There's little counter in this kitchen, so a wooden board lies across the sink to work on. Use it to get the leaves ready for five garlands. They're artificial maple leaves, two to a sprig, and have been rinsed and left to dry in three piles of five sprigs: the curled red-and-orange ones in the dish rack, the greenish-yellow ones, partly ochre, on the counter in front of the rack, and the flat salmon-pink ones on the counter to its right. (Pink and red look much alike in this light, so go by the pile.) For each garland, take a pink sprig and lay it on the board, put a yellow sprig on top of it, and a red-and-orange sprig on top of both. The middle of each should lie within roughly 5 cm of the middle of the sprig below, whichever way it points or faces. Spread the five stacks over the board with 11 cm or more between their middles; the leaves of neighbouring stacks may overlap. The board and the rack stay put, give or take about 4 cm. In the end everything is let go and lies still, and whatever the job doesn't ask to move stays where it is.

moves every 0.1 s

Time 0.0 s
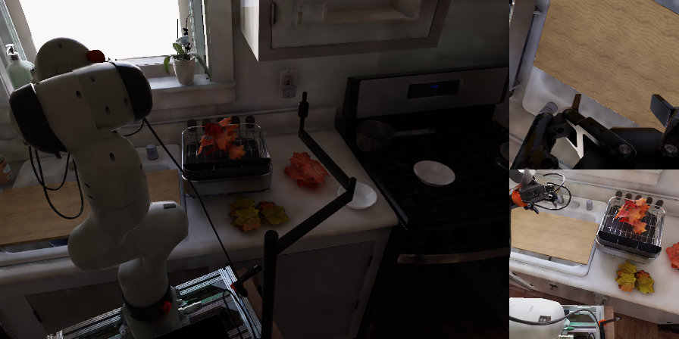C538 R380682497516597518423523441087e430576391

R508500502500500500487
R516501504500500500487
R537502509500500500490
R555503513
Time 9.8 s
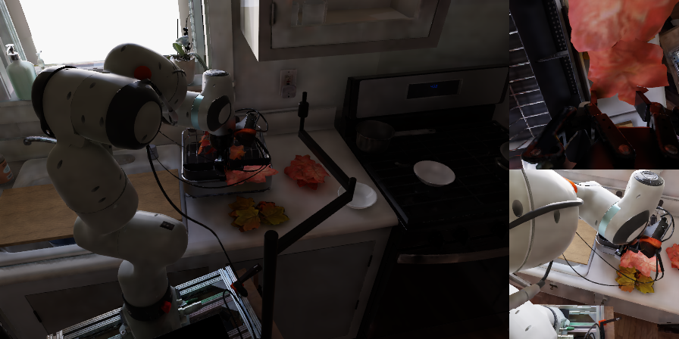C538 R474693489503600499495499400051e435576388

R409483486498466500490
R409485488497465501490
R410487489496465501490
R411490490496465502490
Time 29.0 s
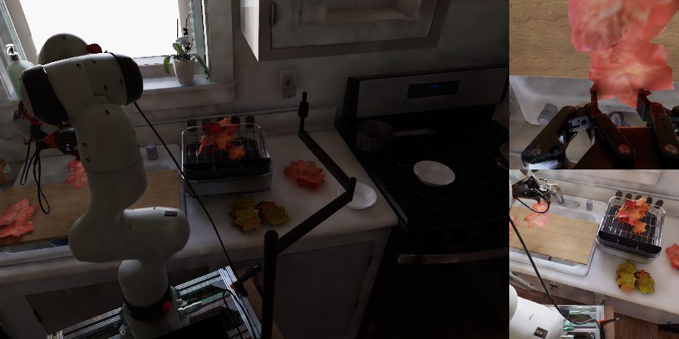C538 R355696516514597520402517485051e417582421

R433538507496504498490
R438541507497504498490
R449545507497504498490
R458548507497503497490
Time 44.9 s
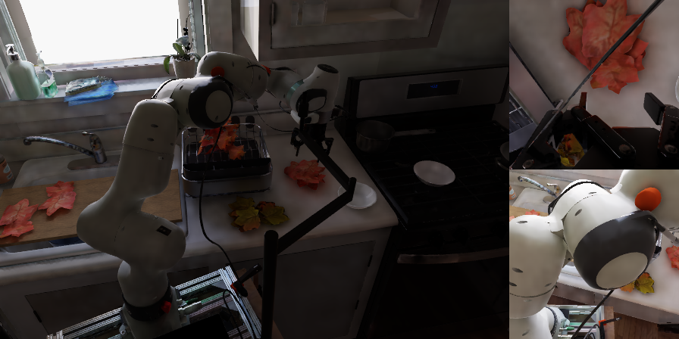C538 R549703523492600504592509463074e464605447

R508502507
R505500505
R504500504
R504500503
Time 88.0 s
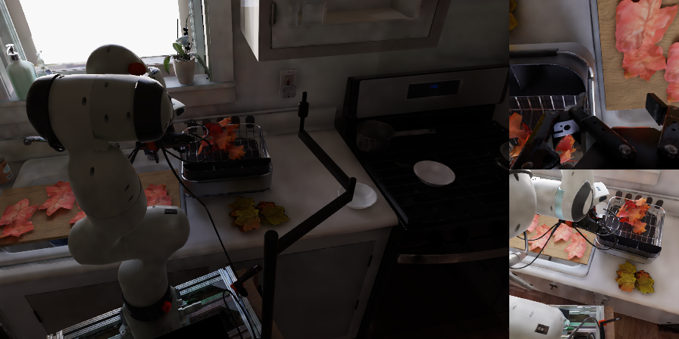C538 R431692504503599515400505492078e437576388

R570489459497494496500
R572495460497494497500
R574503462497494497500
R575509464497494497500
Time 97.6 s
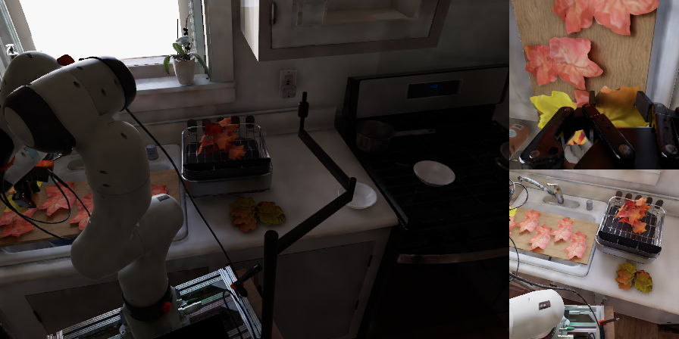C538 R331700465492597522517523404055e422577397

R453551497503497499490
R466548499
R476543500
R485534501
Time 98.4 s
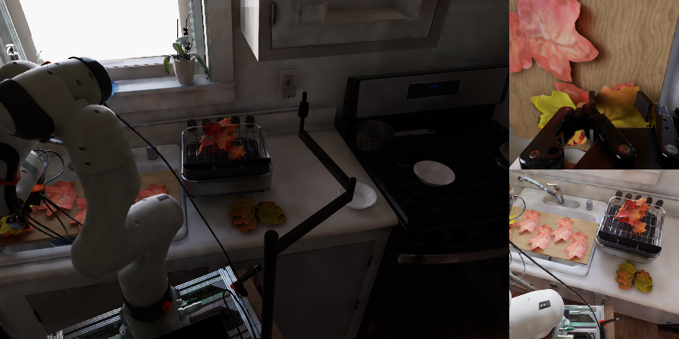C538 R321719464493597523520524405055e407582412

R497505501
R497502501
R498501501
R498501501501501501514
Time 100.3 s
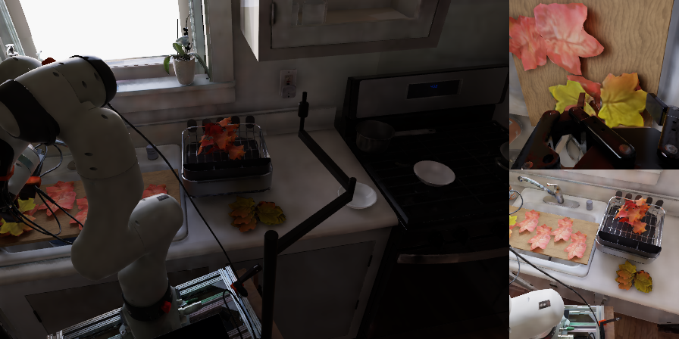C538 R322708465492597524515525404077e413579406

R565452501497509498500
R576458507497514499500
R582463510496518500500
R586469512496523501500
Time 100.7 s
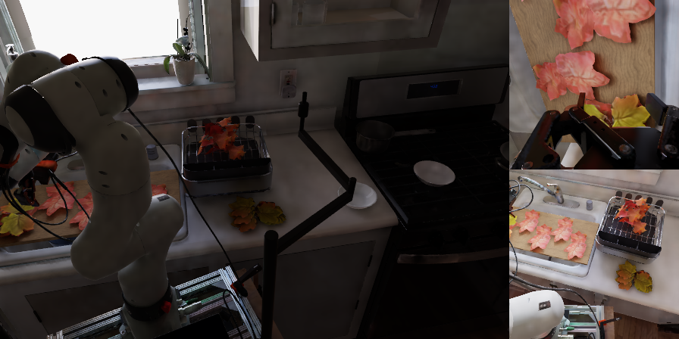C538 R340696470496597523499523403077e426576394

R587472512495526501500
R588476512495529502500
R587478511496532503500
R587481511496533504500
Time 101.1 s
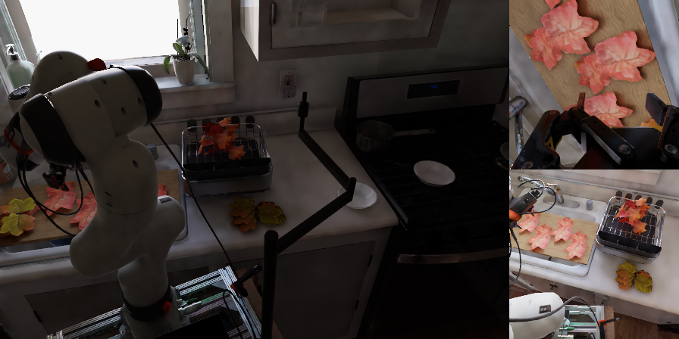C538 R361690477500598521474520406077e436576386

R586484510496534504500
R586486509496534504500
R584488508497534504500
R583490507497533504500
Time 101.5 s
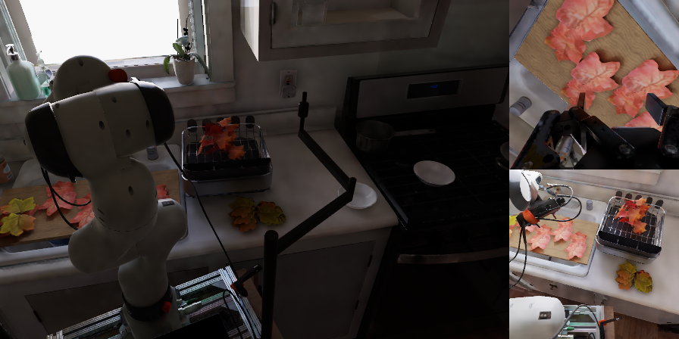C538 R390685485504598518439517422077e441578376

R583492506497533504500
R583494504497533503500
R584496503498533502500
R584498501499533501500
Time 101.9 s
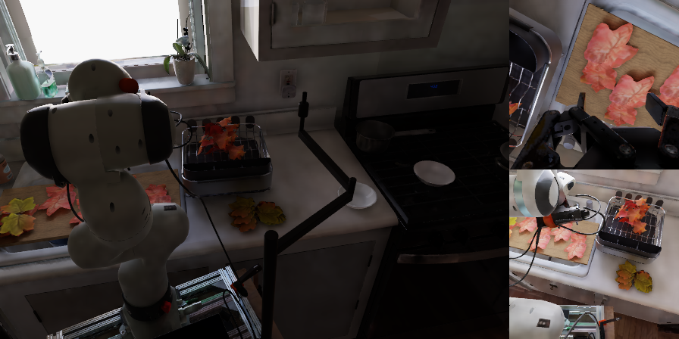C538 R415683490506599515416513448077e441579372

R584499500499533501500
R584500497500533501500
R583500495500532500500
R582501494502532500500
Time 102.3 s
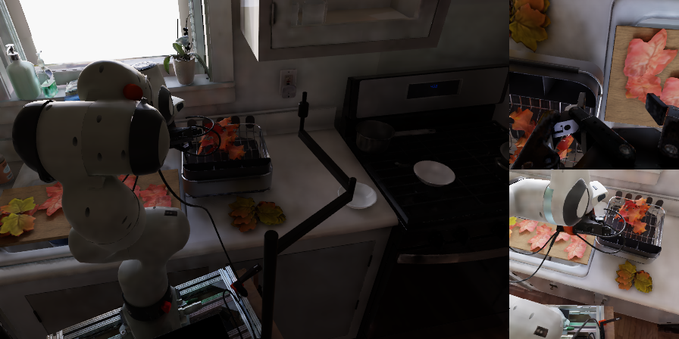C538 R441684491509599513403512479077e439579370

R580503495504531500500
R577507495507530500500
R576512495508529500500
R572520492509526500500
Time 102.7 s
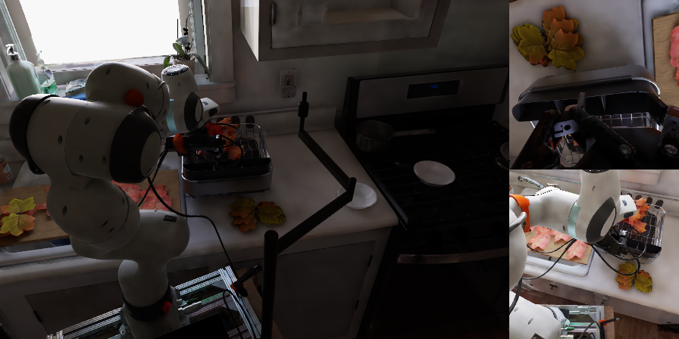C538 R465685491513598516401512511077e437579371

R570526490509524500500
R566533488509519500500
R564537487508516500500
R555539488506511500500
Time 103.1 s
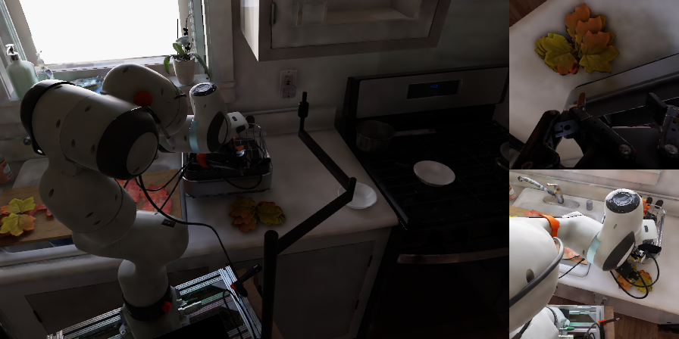C538 R483691489517596523405509530077e436578375

R548538489504507500500
R535532491502503499500
R526526493
R515516494
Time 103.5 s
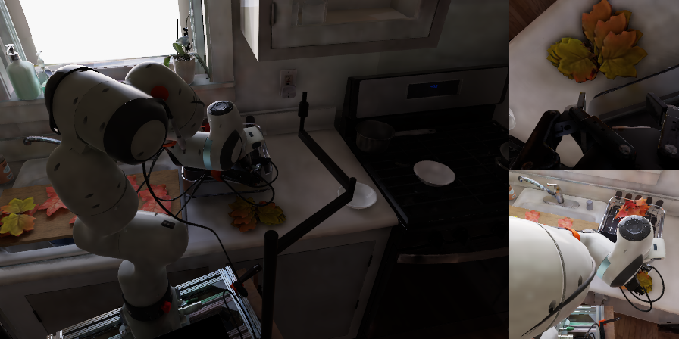C538 R495702487518595525408507539077e440577385

R509509496
R505503497
R504500497
R504499497
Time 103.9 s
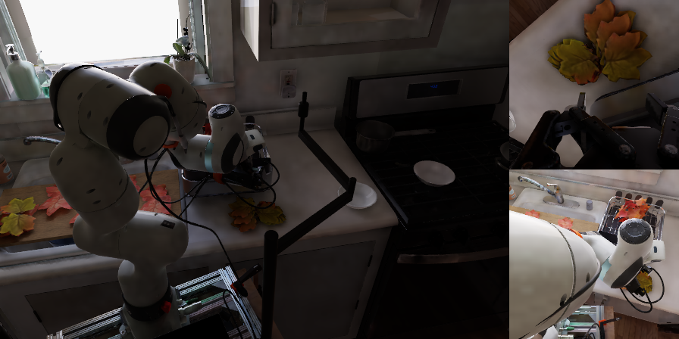C538 R496703487519595525408508538077e440576387

R504499497
R504499497
R502499498
R500500499
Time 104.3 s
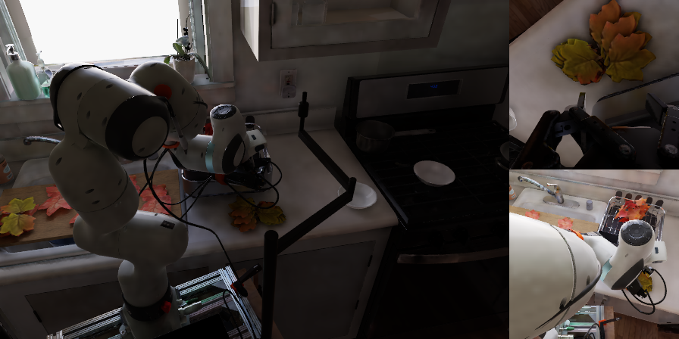C538 R498703486519595525407509537077e440576387

hold
R498500500
R498500500
hold
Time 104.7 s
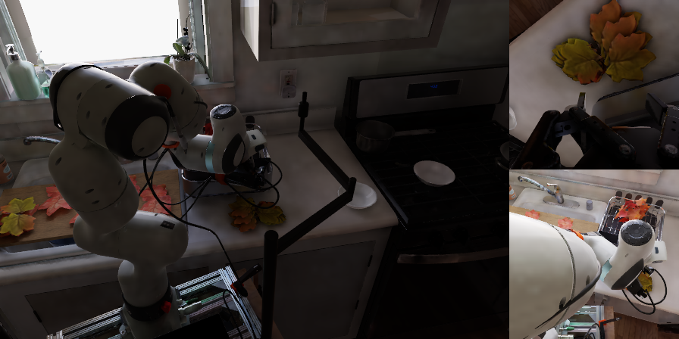C538 R498703486519595525407509536077e440576387

hold
hold
hold
R496506497499500501500
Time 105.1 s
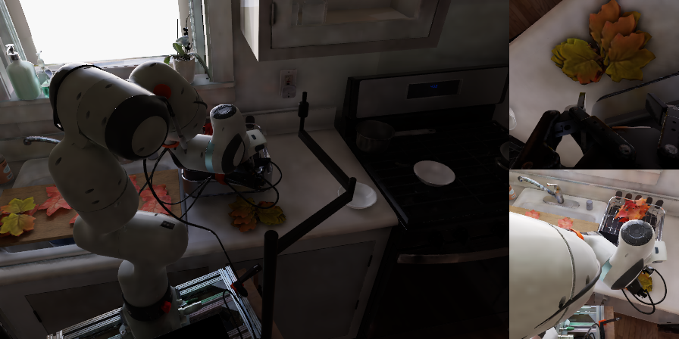C538 R497703486519595525407509537077e440576388

R493511494498500501500
R486523489492501502500
R481533485486501503500
R480543484480502504500
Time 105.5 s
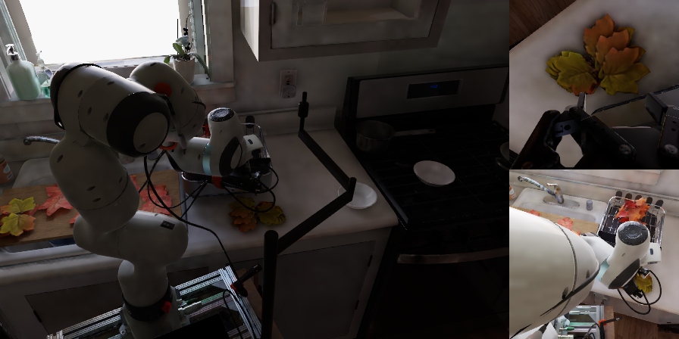C538 R493709483516597519407509535077e440576390

R482548485478503504500
R490547491481504503500
R497544497485503502500
R503536501490503500500
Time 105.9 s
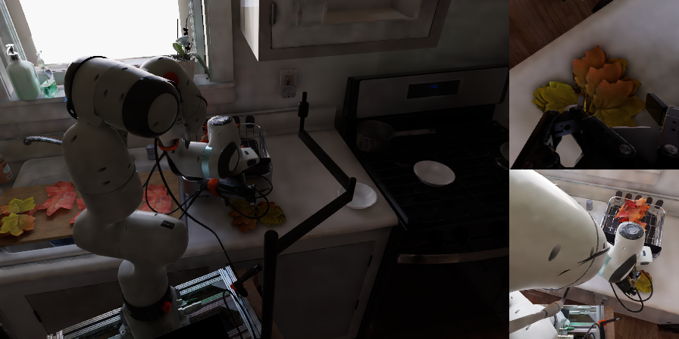C538 R489722478513599503407511534077e442577402

R505529503493503500500
R505519505496502499500
R504511506
R502506506
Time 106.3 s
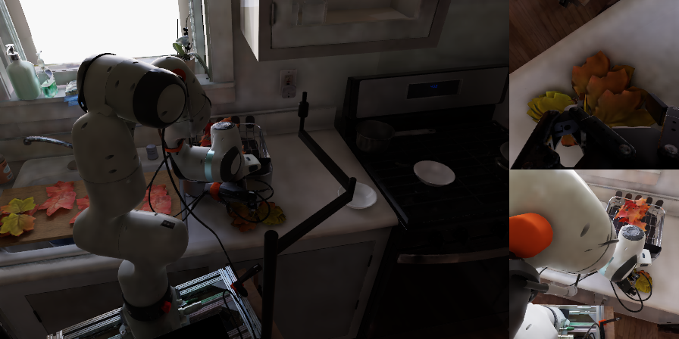C538 R490727477512599498407512534077e443578410

R501503506
R501502506
R501502506
R501502506
R500502505
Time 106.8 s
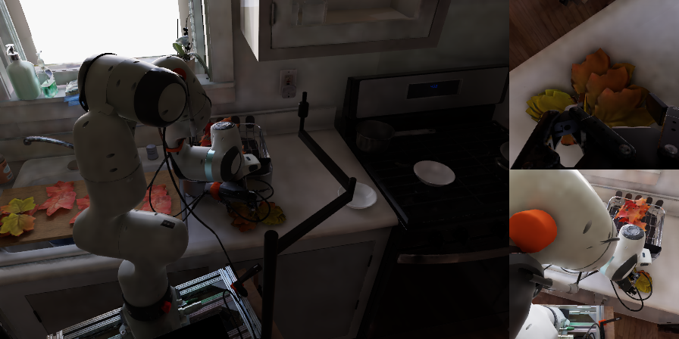C538 R490728478513599498407513534077e443579411

R501502503
R501502501
hold
hold
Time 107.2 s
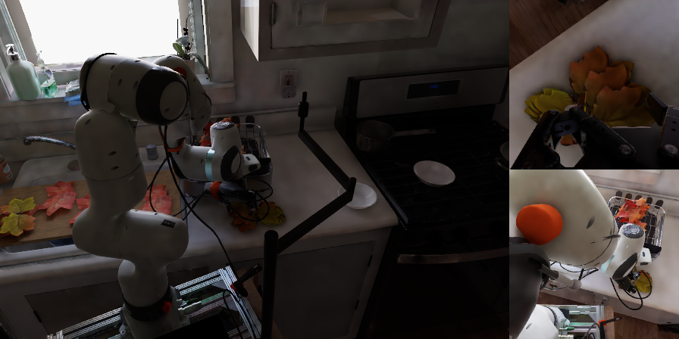C538 R490728479513599497407513535077e443579413

hold
hold
hold
hold
R499499499500500500467
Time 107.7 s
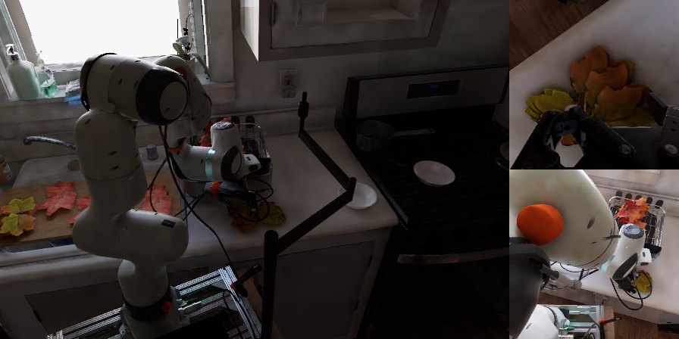C538 R490728479513599497407513535076e443579413

R499499499500500500467
R499499499500500500470
R499499499500500500479
R500499499500500500488
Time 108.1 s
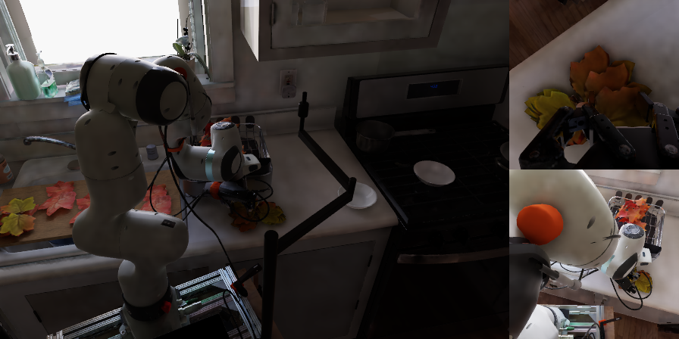C538 R490728479513599497407513535056e443579413

R500499499500500500489
R500499499500500500489
R500493499
R500487499
R498475497
R497463495500499500490
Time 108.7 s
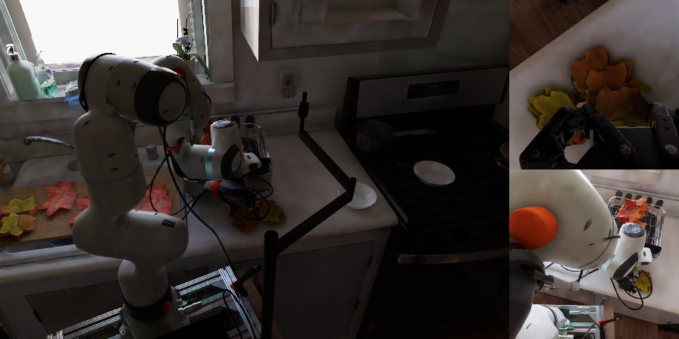C538 R490727479513599498407513536055e443579411

R491446488498496500490
R486434482497494501490
R476427478496489501490
R469423477496485502490
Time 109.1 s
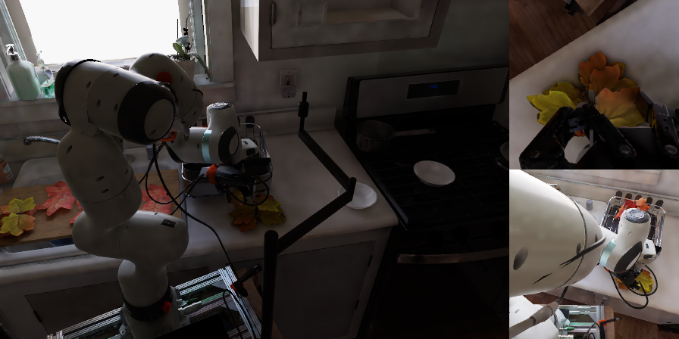C538 R487710476513599494406514530055e440577392

R460427476496479503490
R455434476496476503490
R449445480496474504490
R443453485497472504490
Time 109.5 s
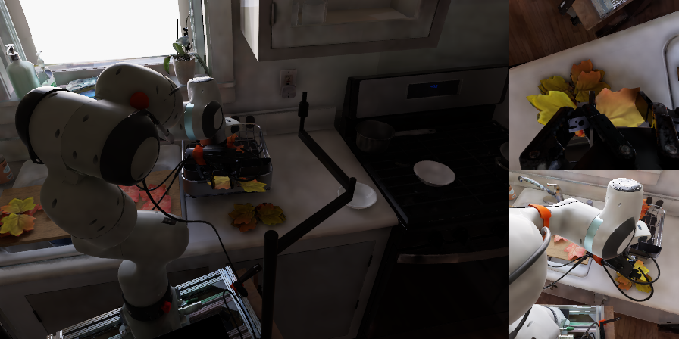C538 R475691471512599492401513509055e437579370

R436463492498471505490
R431470497499470505490
R426478502500469505490
R423483506500468505490
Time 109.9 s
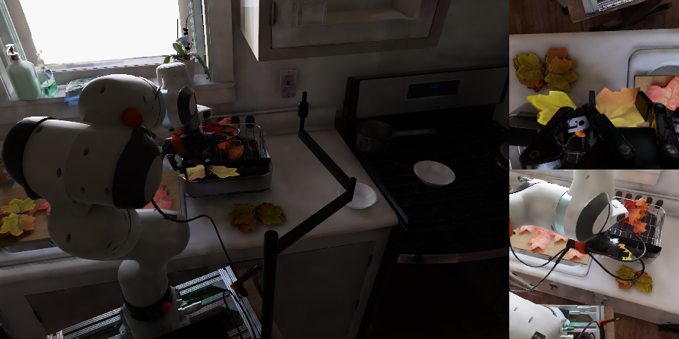C538 R455682472511599496402510481055e439583360

R421489509501467504490
R420493511501467504490
R418498513502466503490
R417502516503466503490
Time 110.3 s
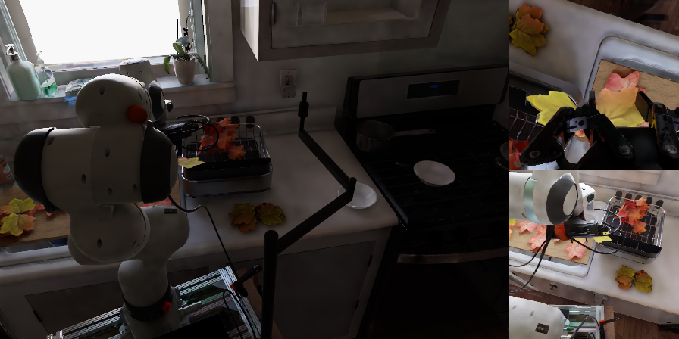C538 R431679476509600501413508451055e444584360

R417506519504465502490
R416511520503465502490
R416516520503464501490
R415518521502464500490
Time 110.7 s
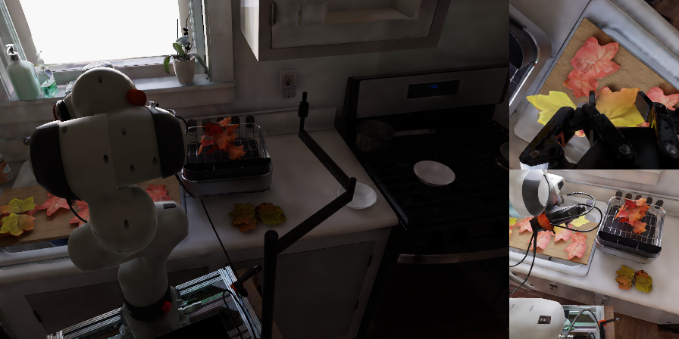C538 R406681480506599510435511425055e446581367

R415520521502465499490
R414521521502465498490
R415525519502465497490
R415528518502466497490
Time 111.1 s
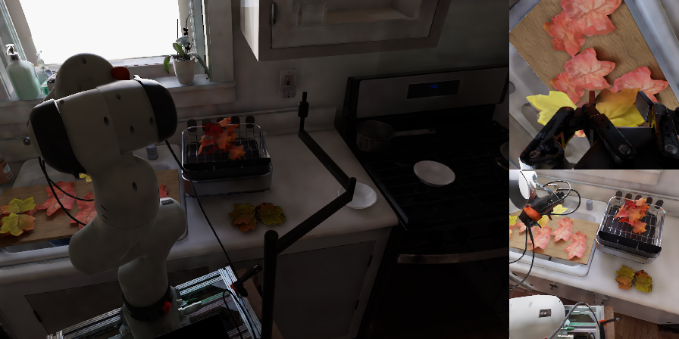C538 R381687484503599516464516408055e441577381

R418532517502467496490
R420535516502469495490
R426540516502473495490
R430544515502477495490
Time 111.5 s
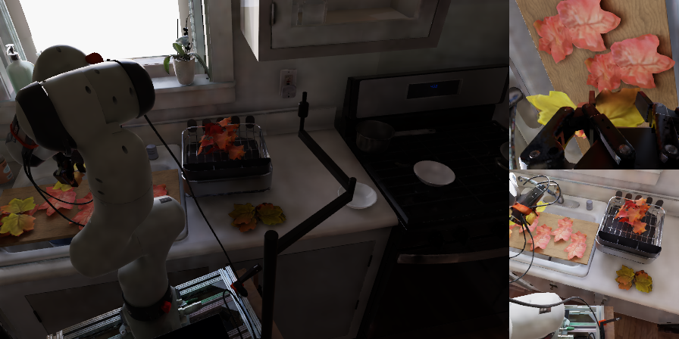C538 R359696485501598520491520402055e429576395

R440549514501482496490
R448552512500486497490
R462550511500491498490
R473546509500495499490
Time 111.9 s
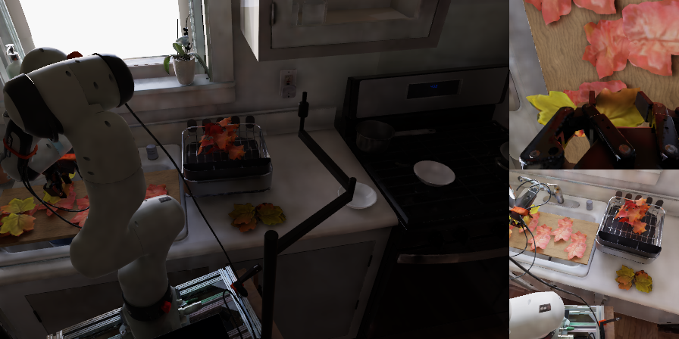C538 R346709487501598521505521402055e417579408

R483538508
R488531506
R492523505
R494517505
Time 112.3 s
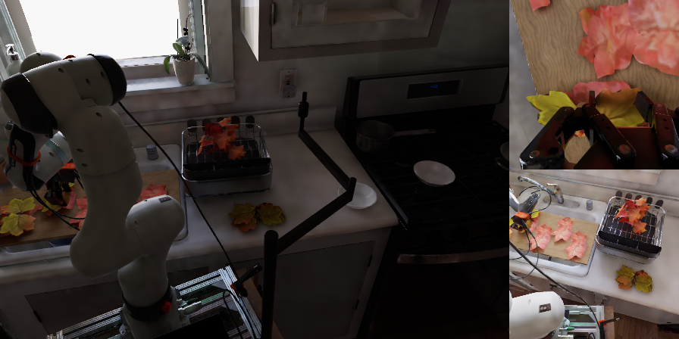C538 R344718487501598520506520402055e412581414

R495511505
R495507505
R496505505
R496505504
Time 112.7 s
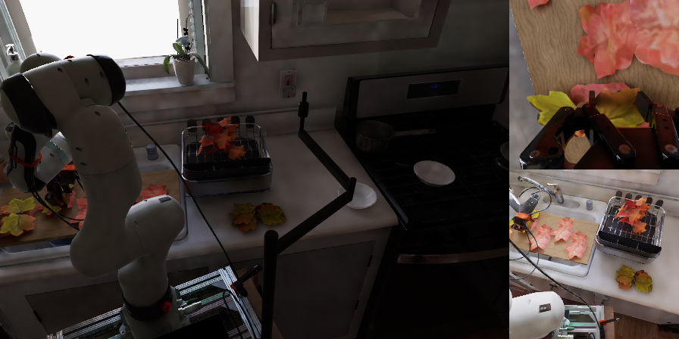C538 R343719488501598521506520402055e411582415

R496505504501499499514
R496505504501499499514
R497505503500499500514
R497504502500500500506
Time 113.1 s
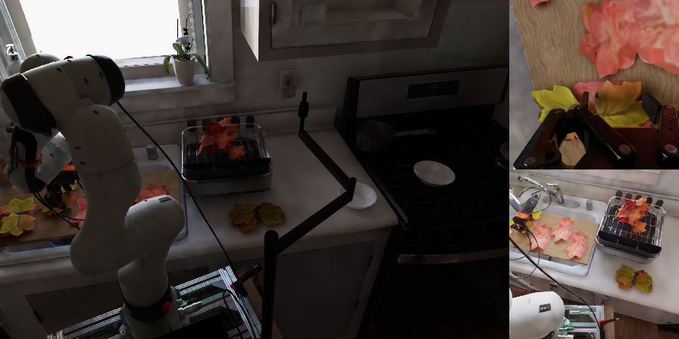C538 R343720488501598521507521402069e410582416

R498502501
hold
hold
hold
